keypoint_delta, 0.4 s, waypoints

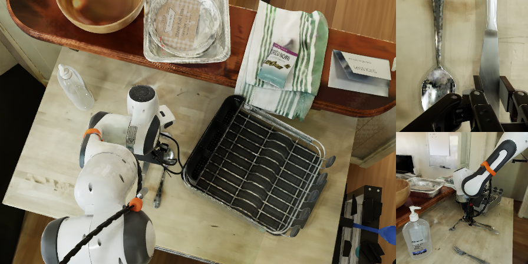R -155 1479 354, -4 96 -27, -97 2 22, 20. Camera 1518, 0 96 28, 100 0 0

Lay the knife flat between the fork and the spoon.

R495516497474502508514500500
